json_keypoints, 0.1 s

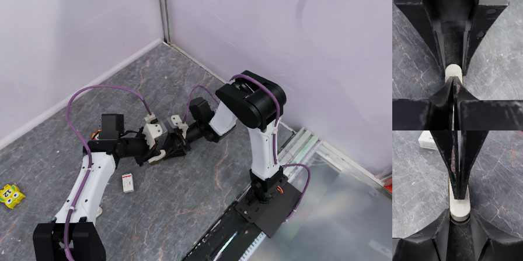R 323 -177 19, 31 93 -18, 95 -32 0, 27. L 329 -160 50, -26 -75 -61, -95 32 1, 0. Camera -1 8 805, 34 -36 -87, -72 -70 1
{"right": {"points": [285.6, -288.6, 41.0, 301.0, -169.3, 18.9, 345.7, -184.4, 18.9]}, "left": {"points": [359.4, -70.1, 122.7, 319.2, -157.0, 49.6, 338.2, -163.3, 49.4]}}

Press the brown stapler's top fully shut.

{"right": {"points": [285.6, -288.6, 40.7, 308.3, -171.8, 18.9, 338.3, -181.9, 18.9]}, "left": {"points": [359.6, -66.2, 135.4, 320.0, -152.3, 61.2, 339.0, -158.7, 61.1]}}
